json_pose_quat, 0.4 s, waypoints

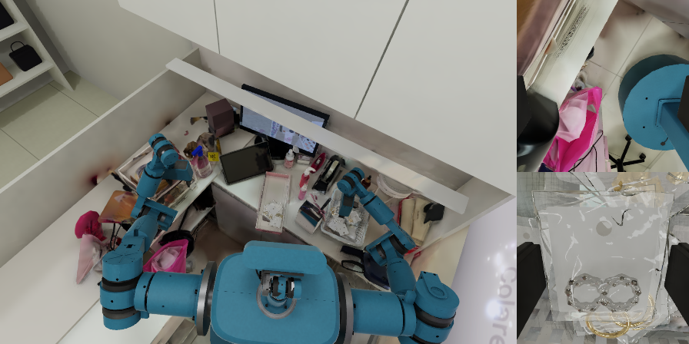R 496 -336 51, -5 -7 -100, -97 22 3, 59. L 470 405 230, 4 -3 -100, -2 -100 3, 72. Camera -110 48 1288, 53 2 -85, 8 -100 2
{"right": {"position": [0.496, -0.336, 0.051], "rotation": [0.043, 0.624, -0.780, 0.013], "gripper": 0.059}, "left": {"position": [0.470, 0.405, 0.230], "rotation": [0.015, 1.000, -0.011, 0.018], "gripper": 0.072}}

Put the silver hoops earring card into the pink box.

{"right": {"position": [0.497, -0.336, 0.048], "rotation": [0.042, 0.623, -0.781, 0.013], "gripper": 0.052}}
